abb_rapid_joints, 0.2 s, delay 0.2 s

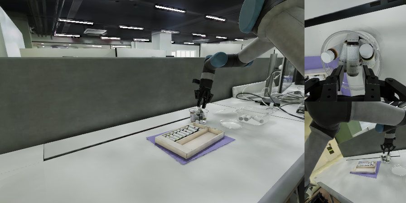R joints -214 -39 59 -96 -76 -25, 720 -255 104, -6 34 -94, -21 -92 -32, 30. Camera 126 509 346, 81 -55 -22, -57 -82 -3
MoveAbsJ [-214.3,-38.6,58.8,-96.1,-75.5,-24.9], vmax, fine, tool0;
g_MoveTo 29.9;

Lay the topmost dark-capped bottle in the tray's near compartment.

MoveAbsJ [-214.2,-38.7,60.6,-97.8,-75.5,-24.7], vmax, fine, tool0;
g_MoveTo 30.1;
